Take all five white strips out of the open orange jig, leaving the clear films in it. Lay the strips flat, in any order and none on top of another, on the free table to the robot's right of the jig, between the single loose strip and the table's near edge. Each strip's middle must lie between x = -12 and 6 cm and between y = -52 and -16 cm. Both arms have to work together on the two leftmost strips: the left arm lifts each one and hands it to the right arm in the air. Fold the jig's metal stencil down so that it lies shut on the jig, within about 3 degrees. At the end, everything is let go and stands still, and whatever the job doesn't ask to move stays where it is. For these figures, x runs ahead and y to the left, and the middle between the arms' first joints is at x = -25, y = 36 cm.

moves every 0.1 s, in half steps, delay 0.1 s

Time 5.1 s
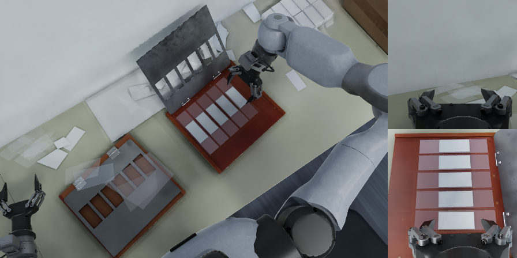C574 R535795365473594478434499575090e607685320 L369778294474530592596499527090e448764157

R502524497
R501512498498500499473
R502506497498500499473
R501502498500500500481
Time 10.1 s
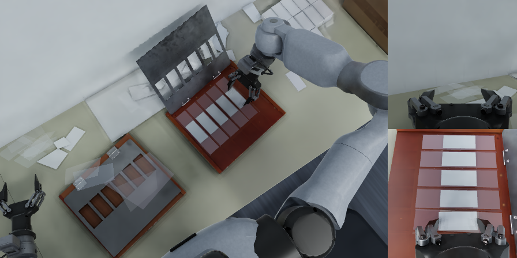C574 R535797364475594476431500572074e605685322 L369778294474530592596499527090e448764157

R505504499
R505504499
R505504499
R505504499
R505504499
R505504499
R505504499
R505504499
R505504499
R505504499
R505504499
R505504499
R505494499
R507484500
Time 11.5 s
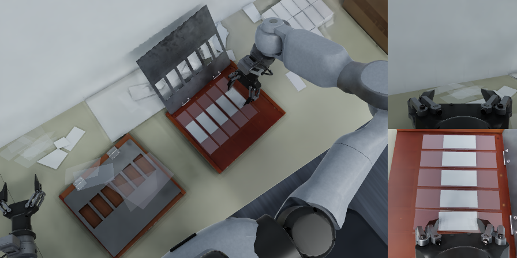C574 R536797363475594476431500572074e605684321 L369778294474530592596499527090e448764157

R504460500
R499444502
R495460504
R496486502
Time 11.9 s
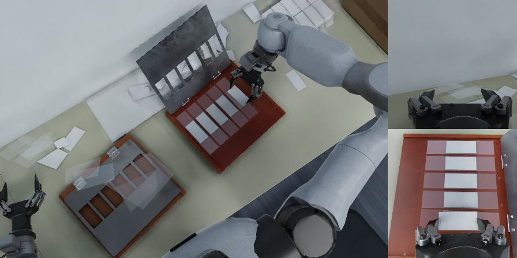C574 R536790363475594476431500572074e608683319 L369778294474530592596499527090e448764157

hold
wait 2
R529498498500508500490
R557500494500514500490
R573502494500518500490
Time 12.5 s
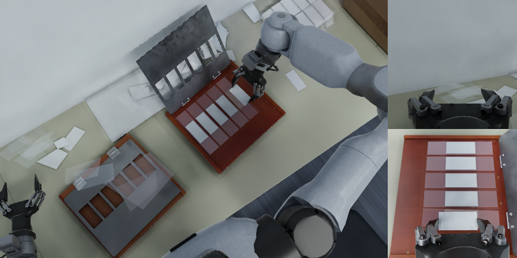C574 R542790363474594478435500576074e612684315 L369778294474530592596499527090e448764157

R569502492499518502490
R568500493499518502490
R571500493500516500490
R570500494500516500490
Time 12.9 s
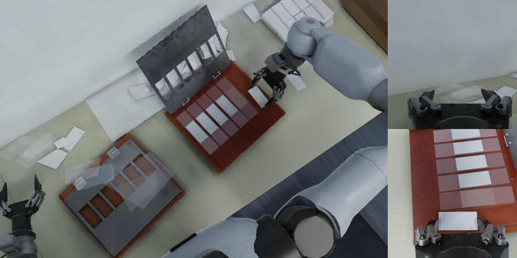C574 R557790361471594481445500583074e621686305 L369778294474530592596499527090e448764157

R568500493500518500490
R569500496500518500490
R569500496500518500490
R569500496500518500490
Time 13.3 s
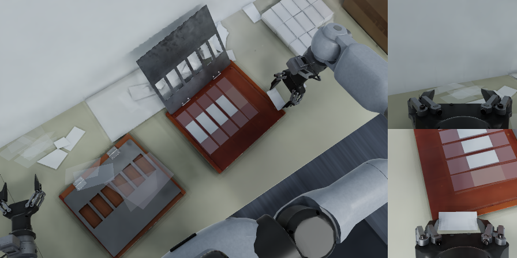C574 R572790360469594484456501590074e628689295 L369778294474530592596499527090e448764157

R571500497500518500490
R571498497502518501490
R571498497502518501490
R571500497500518500490
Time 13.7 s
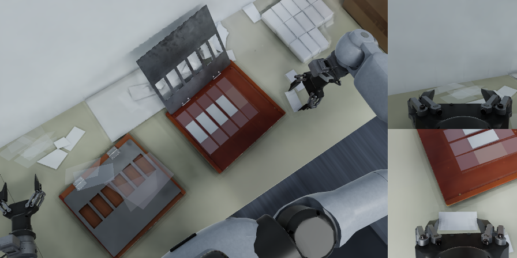C574 R586791358467594488468501595074e633691286 L369778294474530592596499527090e448764157

R573500498500518500490
R574500496502518501490
R574500496503518499490
R574500496501518498490
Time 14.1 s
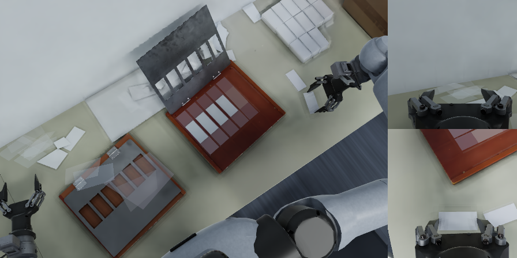C574 R601791357466594493480500598074e635692279 L369778294474530592596499527090e448764157

R571500497500518500490e506486482
R574500496500518500490e505480487
R578502492498518499490
R577502494500518500490
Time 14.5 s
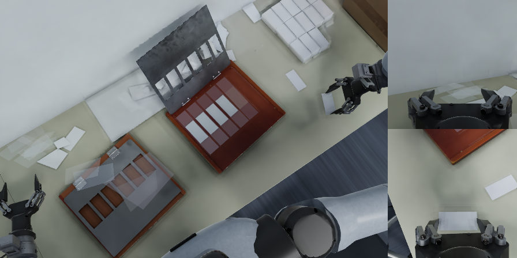C574 R615791356465594497493500600074e637691275 L369778294474530592596499527090e448764157

R575510495500516500490
R567516492500512500490
R554516494500510500490e498482508
R543512497500508500490e497480512
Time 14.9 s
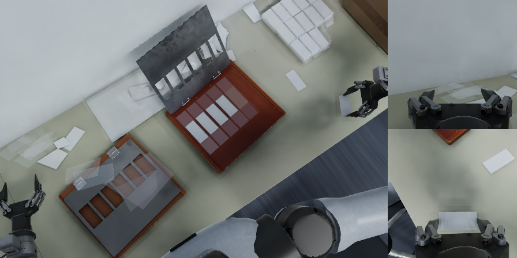C574 R628793355464593501502500600074e637691274 L369778294474530592596499527090e448764157

R530508496
R519512499
R514518499
R514518499
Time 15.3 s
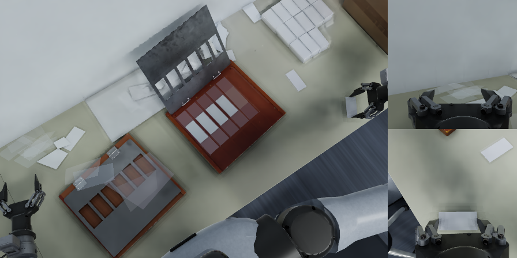C574 R632796354465594501503500600074e637689276 L369778294474530592596499527090e448764157

R512514500
R509512501
R507510500
R506510501
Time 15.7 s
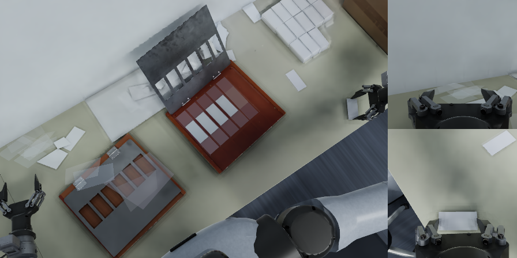C574 R634799354465594501503501600074e636689277 L369778294474530592596499527090e448764157

R506510501
R506506501
R503504502500502500516
R501502503500502500516
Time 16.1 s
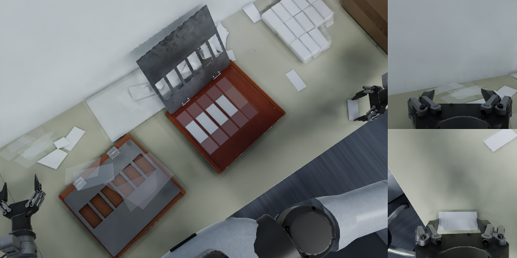C574 R635800354465594501504501600076e636689278 L369778294474530592596499527090e448764157

R499502502501500498513
hold
Re499492506
Re499492506
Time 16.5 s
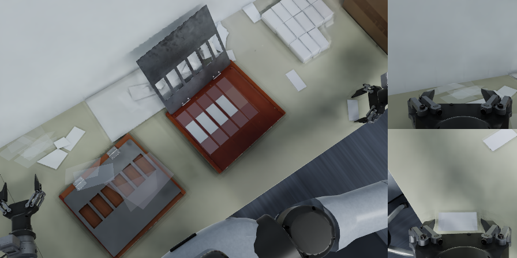C574 R635801354465594501504500600089e636688278 L369778294474530592596499527090e448764157

hold
hold
hold
hold
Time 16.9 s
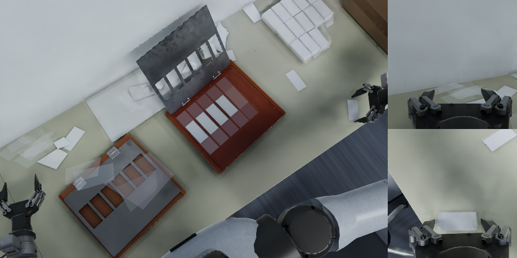C574 R635801354466594501504500600089e636688279 L369778294474530592596499527090e448764157

hold
hold
hold
R495472501
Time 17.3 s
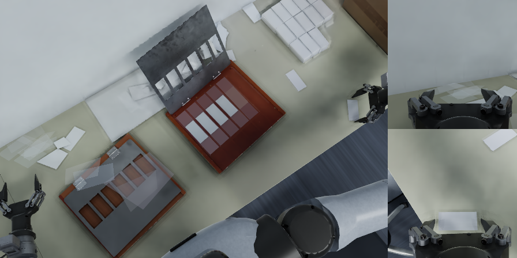C574 R635801354466594501504500600089e636688278 L369778294474530592596499527090e448764157

R490444501
R466444503501494503500
R442458504501486503500
R436468502500484500500
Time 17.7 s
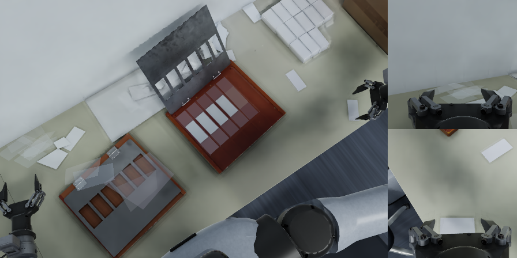C574 R629791354465594499499500600089e637687274 L369778294474530592596499527090e448764157

R433482500500486500500
R428494500500484500500
R427500499500484500500
R424500500500484500500
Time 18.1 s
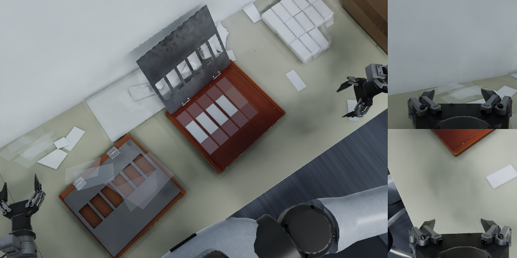C574 R615788355466594496489500599089e637687275 L369778294474530592596499527090e448764157

R427500499500484500500
R426500501500484500500
R427500499500484500500
R426500501500484500500
